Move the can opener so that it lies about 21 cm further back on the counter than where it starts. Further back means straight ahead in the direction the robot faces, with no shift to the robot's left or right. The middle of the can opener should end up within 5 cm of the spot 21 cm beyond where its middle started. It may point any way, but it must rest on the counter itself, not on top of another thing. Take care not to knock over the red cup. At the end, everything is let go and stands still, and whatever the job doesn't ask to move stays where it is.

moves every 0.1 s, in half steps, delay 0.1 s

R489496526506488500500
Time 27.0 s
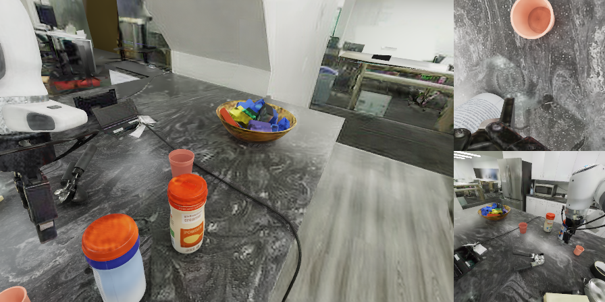C531 R427588316506597475428522566088e391481223

R480492551514476501500
R471490577520466499500
R466488593524460499500
R471490579518466501500
R472490581518466501500
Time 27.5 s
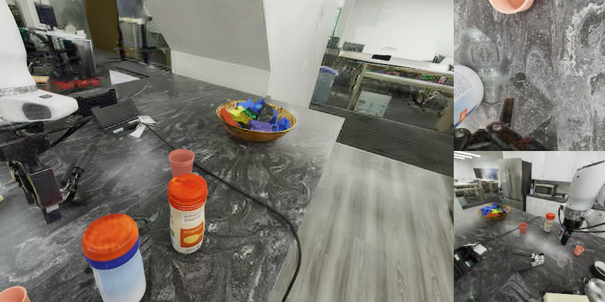C531 R422587325509598485419516556088e391481223

R472492589520462501500
R479494579518468501500
R474494583518466501500
R472494589520462501500
R475494579518468501500
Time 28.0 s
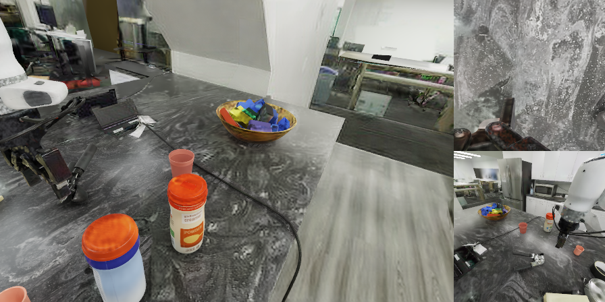C531 R418586336511599497410511542088e392481225

R472494585520466501500
R470496589520462501500
R475496579518466501500
R475496577516468501500
R475496571516472503500
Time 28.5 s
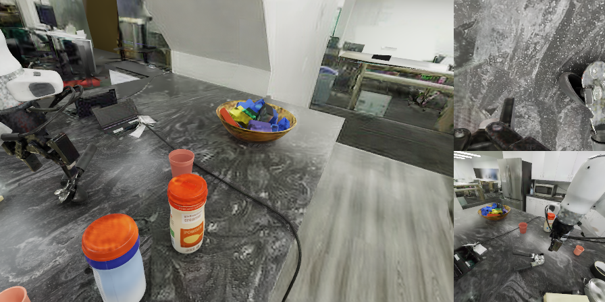C531 R412586351511599513402508521088e393481229

R477496567514474503500
R479496561512478503500
R484496549510482502500
R484496543510484502500
R486494537508486502500
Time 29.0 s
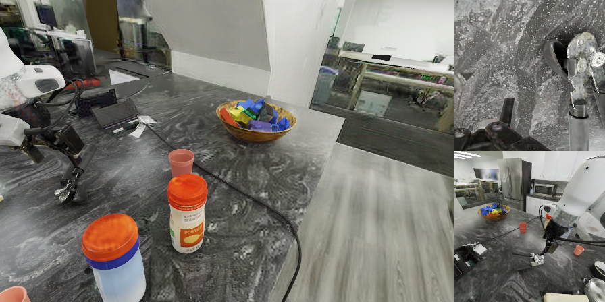C531 R409586360509597521401507508088e395482233

R486494535508488502500
R486494535508490504500
R486494535508490504500
R487496533508488504500
R489496530506490502500
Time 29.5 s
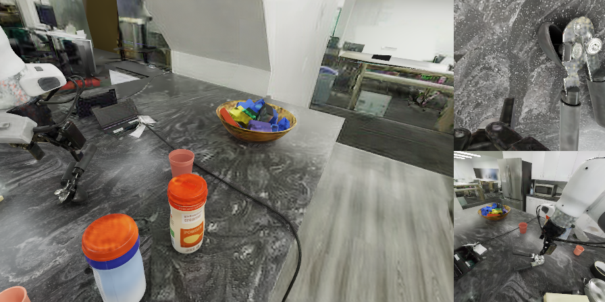C531 R407586363508597525400507503088e395482235

R491496524504494502500
R493494520
R495494516
R497494516
R497494514
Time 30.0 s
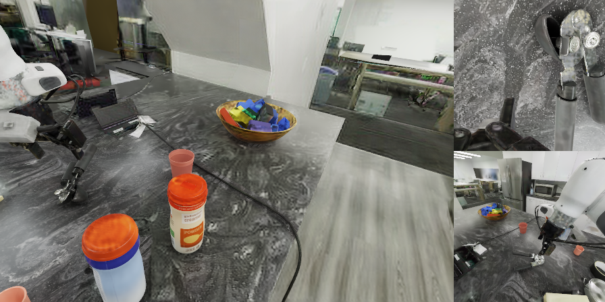C531 R407586365507596526400507500088e396482236

R497496512
R498498510
R498500506
hold
hold
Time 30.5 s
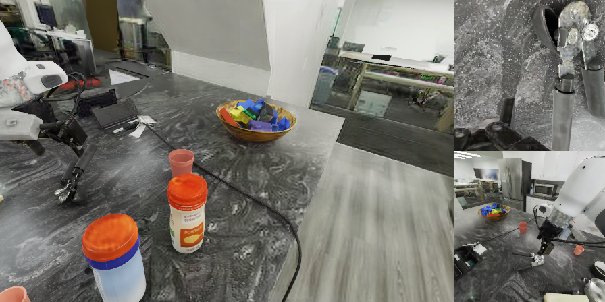C531 R406585367506596527400506499088e396482237

hold
R502498498
R502498498
R502498498
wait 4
R495510524502500500493
R490520552504498500493
R487542571504498500488
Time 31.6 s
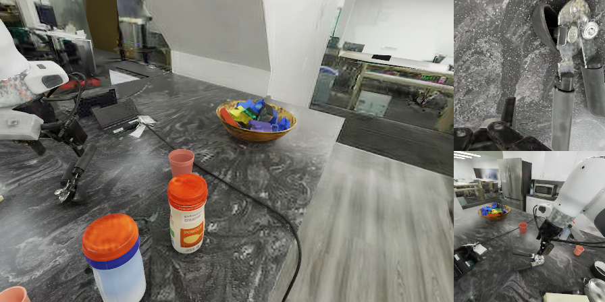C531 R406585368505596528400506499084e397483239

R490564582504498498494
R497562568502500498495
R499572558502502498493
R502574548502502498493
R504570540502504498495
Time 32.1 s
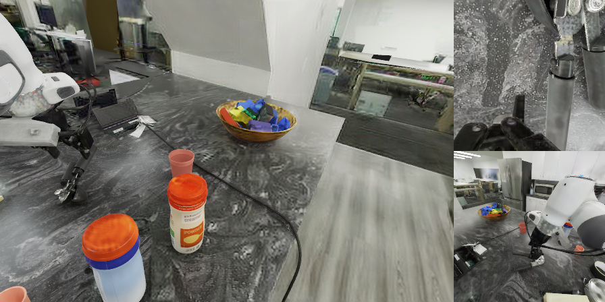C531 R404593378504595530400505496073e400485249

R505566532
R507552526
R507540522
R505526516
R503516512
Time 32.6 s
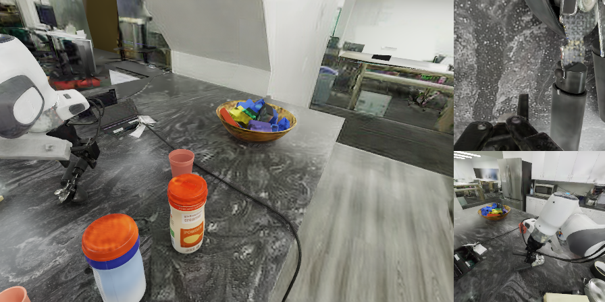C531 R404604383503595531400504497068e404489257

R504510508500502494481
R504508506500502494481
R504508504500502494460
R502508504500502496460
R500506504500500498460
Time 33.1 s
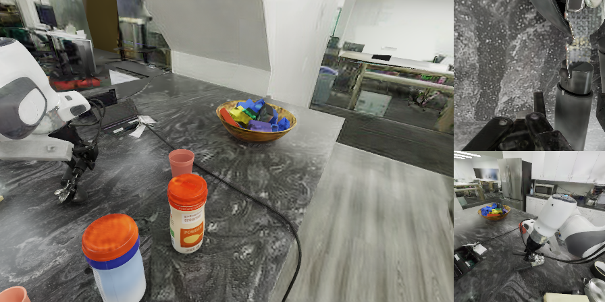C531 R405605383505595531400506498041e404490259

R500504502500500500465
R500494502500500500475
R500486500500500500475
R500466500500500500475
R500448500
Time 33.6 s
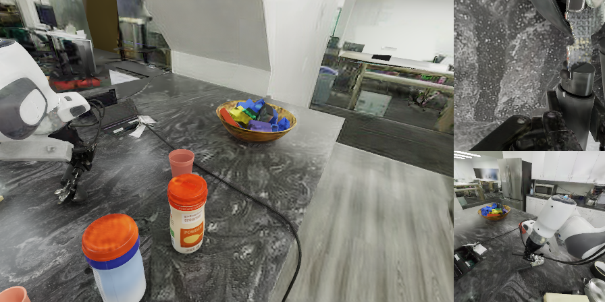C531 R404605384506595531400507498025e404490259

R500436498
R498428490
R497440484
R493456482
R493472480
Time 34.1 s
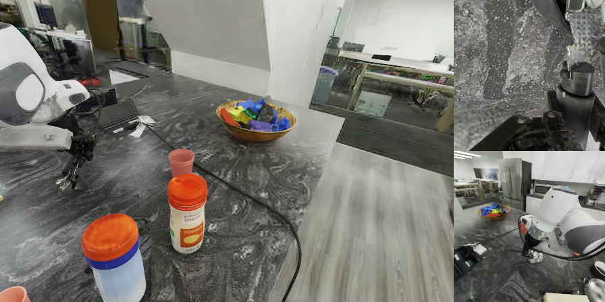C531 R405599386507594532400507499025e404489258

R493480480496498502490
R493484480496498504490
R493484480496498504490
R495484482
R499486486
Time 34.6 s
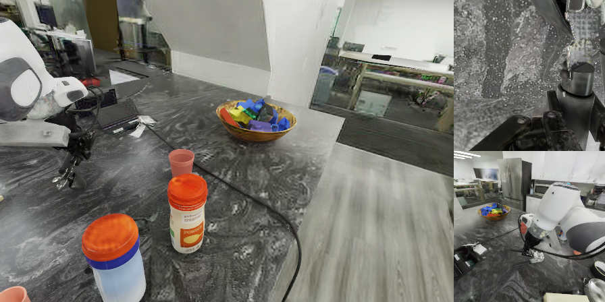C531 R404597385506595531400506499025e403489256

R502492490
R502500492
R502504494
R502506496
R500504500
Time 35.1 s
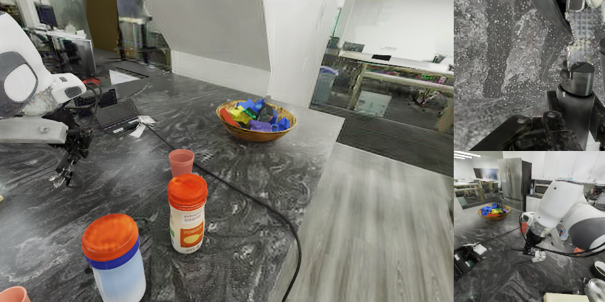C531 R404595384505595531400506498025e403488254

hold
R498500504
R498498504
R500498504
R500498504
R500498504
R500500504
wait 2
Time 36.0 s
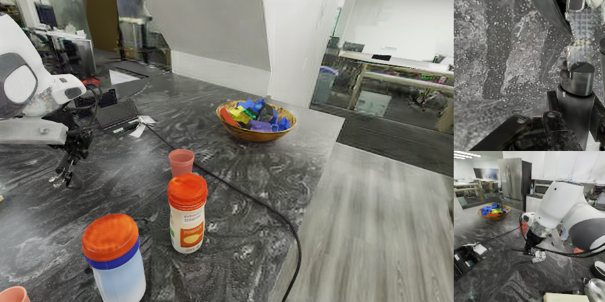C531 R404595384505595531400506498025e403488254

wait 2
R515496527
R530492551
R530492551
R541494572
R546500582
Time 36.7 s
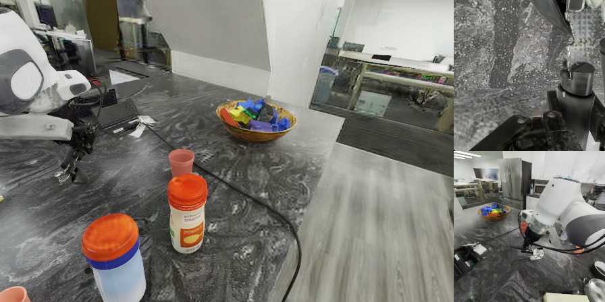C531 R407593387505594533400506499025e404489256

R552502594494498498490
R543506580494498498490
R544510584494498498490
R546512588494498498490
R554512596494498496490
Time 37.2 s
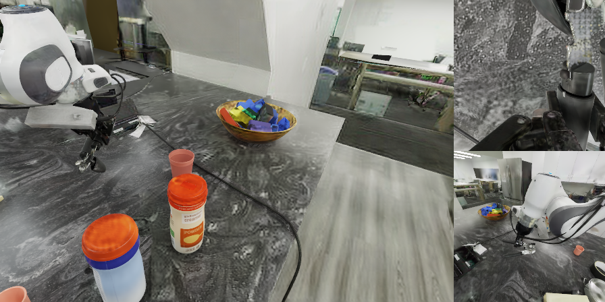C531 R414592399504594533400505499025e408493264

R547512580494498496490
R548516582494498496490
R550520586494498496490
R558522597494498496490
R547522578494498494490
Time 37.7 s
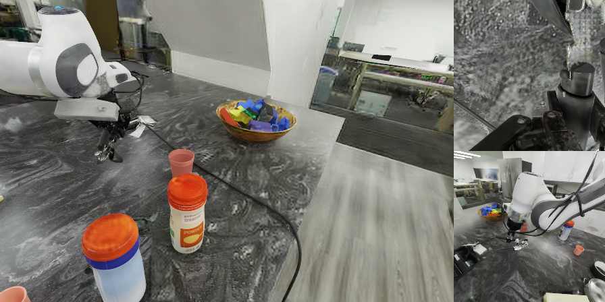C531 R420592410504594533400504499025e411500273

R547532580494498494490
R543538576494498494490
R541540574494498494490
R535536562494498494490
R528542549494498494490
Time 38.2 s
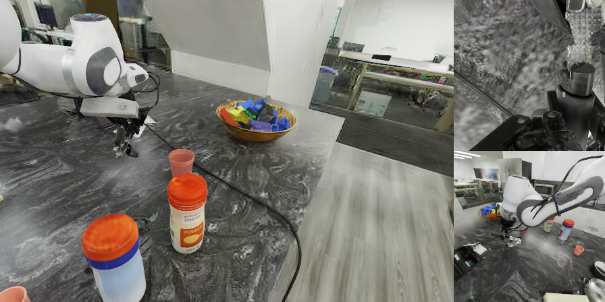C531 R427594422503594533400504499025e415510282

R520544537494498494490
R517544529494498492490
R513542523494498492490
R513538519494498492490
R511536515494500492490
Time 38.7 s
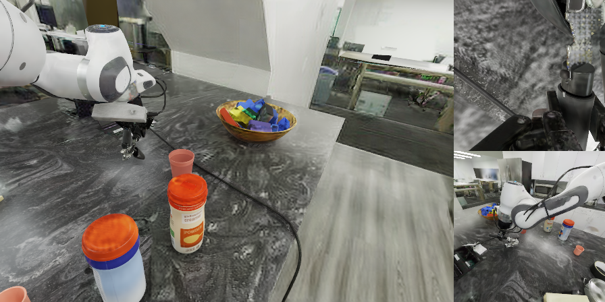C531 R430600427502594533400503498025e417518288

R511534513494500492490
R510534510496500492490
R510534510496500492490
R510528510496500492490
R510522510496500492490
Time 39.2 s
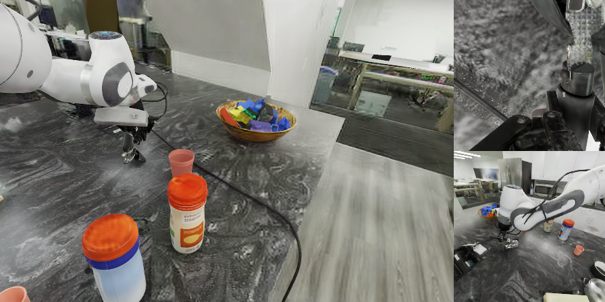C531 R430603428502595532400503498025e417520289

R509518512498500492490
R509516512498500492490
R509516512498500492490
R510516510498498492490
R506516510498500494490
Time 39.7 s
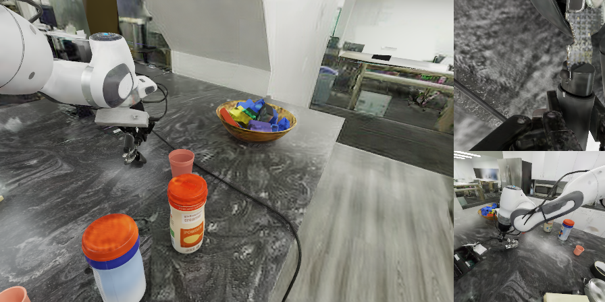C531 R431604428503595531400504498025e417520290

R504512508
R502506504
hold
R502500496
R500500494
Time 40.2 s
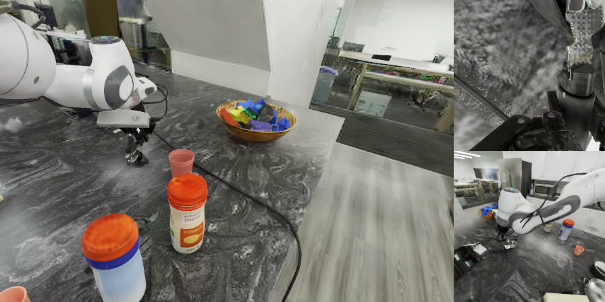C531 R431606430505595532400506498025e416523291

R500500494
R500500494
R500500494
R498500496
R498500496
R498500496
R498500496
R498500496500500500540
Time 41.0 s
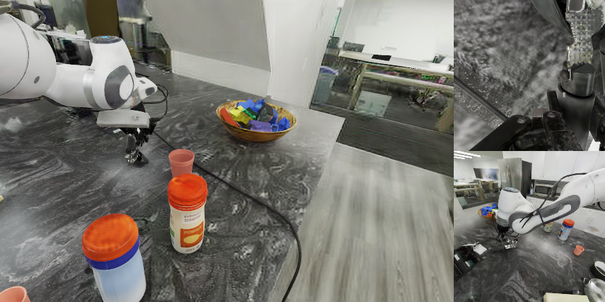C531 R431606429505595531400506498025e416523291

R498500496500500500540
R498498496500500500540
R498496496500500500531
R498484492500500500522
R497472488500500500512
